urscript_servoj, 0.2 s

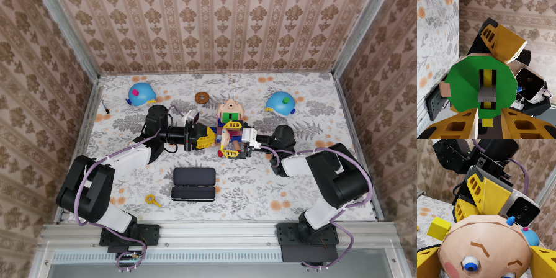R joints 24 94 29 73 -59 -16, 268 -29 210, 12 99 6, 91 -13 38, 70. L joints -25 87 43 29 67 -83, 265 15 223, -4 -99 -10, 14 -11 98, 17. Camera -154 6 958, 49 2 -87, 0 -100 -3
servoj([0.4106, 1.6490, 0.5073, 1.2817, -1.0276, -0.2790]) # right
rq_move(63) # right
servoj([-0.4361, 1.5222, 0.7562, 0.5060, 1.1658, -1.4512]) # left
rq_move(209) # left

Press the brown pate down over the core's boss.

servoj([0.4333, 1.6210, 0.4620, 1.2805, -0.8405, -0.2990]) # right
rq_move(176) # right
servoj([-0.3433, 1.4616, 0.7757, 0.2469, 1.2513, -1.2413]) # left
